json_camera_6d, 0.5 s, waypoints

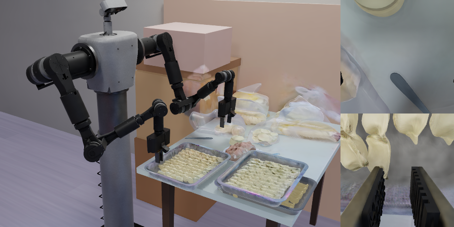R -55 225 1847, 0 94 34, -54 29 -79, 18. L 316 54 2156, -3 94 35, -58 27 -77, 80. Camera 912, 0 -94 -34
{"right": {"position": [-0.055, 0.225, 1.847], "rotation": [0.839, 0.183, -0.513, -0.544, 0.289, -0.787], "gripper": 0.018}, "left": {"position": [0.316, 0.054, 2.156], "rotation": [0.816, 0.230, -0.530, -0.577, 0.270, -0.771], "gripper": 0.080}}

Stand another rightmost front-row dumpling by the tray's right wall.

{"right": {"position": [-0.042, 0.251, 1.864], "rotation": [0.775, 0.217, -0.593, -0.631, 0.263, -0.729], "gripper": 0.025}, "left": {"position": [0.316, 0.054, 2.156], "rotation": [0.817, 0.230, -0.529, -0.576, 0.270, -0.771], "gripper": 0.080}}
